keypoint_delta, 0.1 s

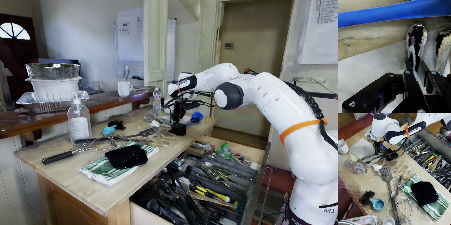R 55 447 1195, -15 98 15, -71 0 -70, 16. Camera 464, 1 30 95, 100 -2 0

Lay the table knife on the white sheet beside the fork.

R501498498489500489512500512
